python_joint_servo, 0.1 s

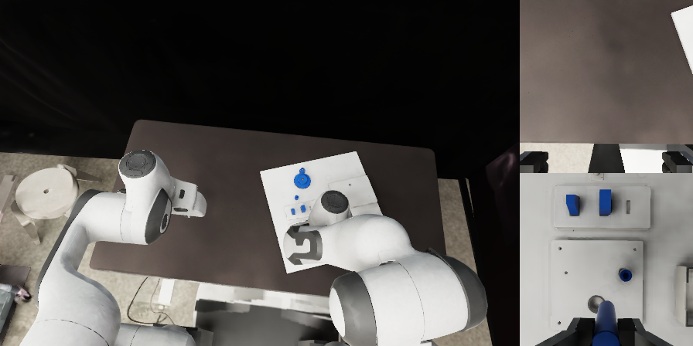R joints 24 8 -10 -158 6 165 34, 381 -165 85, 0 0 -100, 33 -94 0, 15. L joints -1 -38 1 -159 0 121 46, 332 253 310, 1 0 -100, -1 -100 0, 78. Camera 40 1 1189, 44 3 -90, 10 -100 1
right.servo_j([0.427, 0.139, -0.182, -2.750, 0.108, 2.884, 0.592])
right.gripper.move(0.015)
left.servo_j([-0.010, -0.672, 0.017, -2.773, 0.007, 2.114, 0.796])
left.gripper.move(0.078)

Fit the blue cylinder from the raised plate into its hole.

right.servo_j([0.434, 0.151, -0.172, -2.759, 0.115, 2.907, 0.604])
right.gripper.move(0.007)
